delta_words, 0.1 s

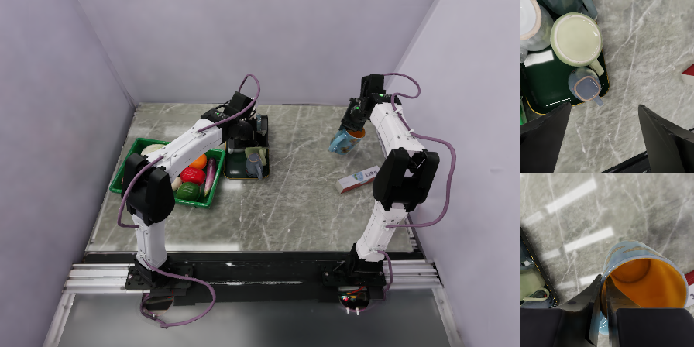R 321 687 619, -2 82 57, 91 26 -33, 7. L -4 686 530, 37 78 50, 93 -32 -19, 88. Camera 863, 2 86 51, 100 -2 0

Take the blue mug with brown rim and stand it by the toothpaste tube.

R right 33 down 7 away 14 cw 1 tipright 8 close 7 L left 10 down 28 near 7 tipnear 1 ccw 1 tipleft 13
